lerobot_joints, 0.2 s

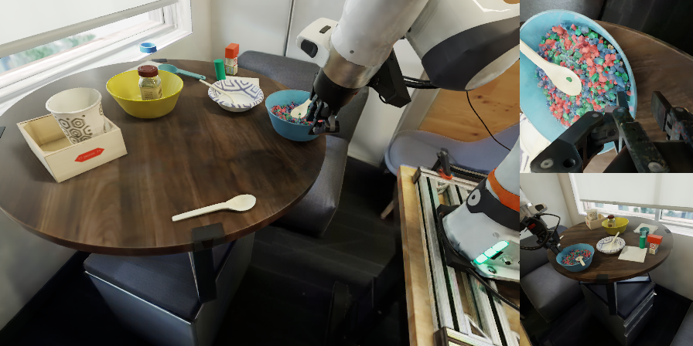R joints 14 -19 -8 -159 -45 140 15, 404 -21 75, 19 -39 -90, -39 81 -44, 30. Camera 371 508 379, 19 -72 -67, -94 -34 10
{"j1.pos": 13.6, "j2.pos": -19.0, "j3.pos": -7.6, "j4.pos": -158.7, "j5.pos": -45.2, "j6.pos": 140.3, "j7.pos": 15.2, "grip.pos": 34}

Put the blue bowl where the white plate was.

{"j1.pos": 12.4, "j2.pos": -15.2, "j3.pos": -8.0, "j4.pos": -157.4, "j5.pos": -47.0, "j6.pos": 142.1, "j7.pos": 16.9, "grip.pos": 34}
